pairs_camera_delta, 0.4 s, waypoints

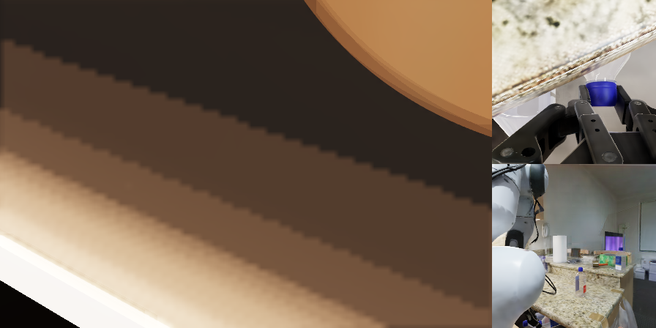R 41 181 1070, -26 38 89, 84 -37 40, 30. Camera 741, 0 -78 -63

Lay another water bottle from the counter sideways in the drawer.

position x=+13 y=+11 z=+0 rotation rx=-2.0 ry=+0.8 rz=-1.1 grip=-30
